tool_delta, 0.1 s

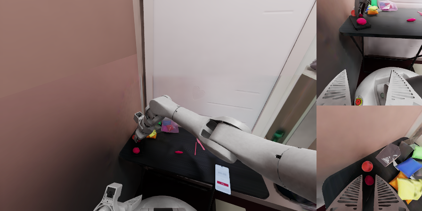R -129 612 609, -34 87 37, 74 0 67, 32. L -145 667 308, 14 71 69, 98 0 -21, 119. Base. Camera 645, 0 50 86, 100 0 0

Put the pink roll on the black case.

R502501497499500499499 B500500500
